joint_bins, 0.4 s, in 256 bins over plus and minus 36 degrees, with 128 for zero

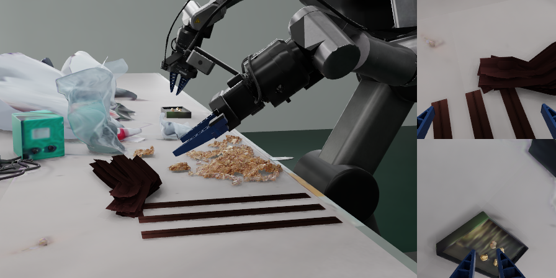R joints -7 -84 26 -80 116 -47 49, 312 -631 104, 22 -31 -93, 72 -60 37, 20. L joints 0 10 25 -107 -134 -61 -48, 434 323 126, 78 -20 -59, -26 -97 -1, 101. Camera 564 1131 311, -20 -96 -21, -98 21 0

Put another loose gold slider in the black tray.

139 90 115 65 112 109 153 51 128 128 128 128 128 128 128 255
